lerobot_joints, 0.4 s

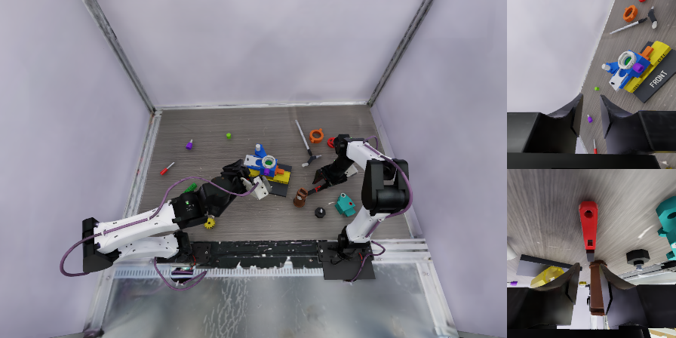R joints -1 100 62 -58 -13 64, 257 -235 46, -10 23 -97, -91 -42 -1, 33. L joints -69 55 48 -9 -34 47, 219 63 289, 81 -54 -23, -48 -36 -80, 30. Camera -164 11 956, 49 2 -87, -1 -100 -3
{"right_j1.pos": -0.7, "right_j2.pos": 99.9, "right_j3.pos": 61.8, "right_j4.pos": -57.8, "right_j5.pos": -13.1, "right_j6.pos": 64.3, "right_grip.pos": 38, "left_j1.pos": -69.0, "left_j2.pos": 54.7, "left_j3.pos": 48.1, "left_j4.pos": -9.2, "left_j5.pos": -34.2, "left_j6.pos": 46.6, "left_grip.pos": 33}

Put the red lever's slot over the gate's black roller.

{"right_j1.pos": 0.4, "right_j2.pos": 101.2, "right_j3.pos": 58.4, "right_j4.pos": -52.8, "right_j5.pos": -13.8, "right_j6.pos": 65.7, "right_grip.pos": 37, "left_j1.pos": -69.0, "left_j2.pos": 54.7, "left_j3.pos": 48.1, "left_j4.pos": -9.2, "left_j5.pos": -34.2, "left_j6.pos": 46.6, "left_grip.pos": 33}
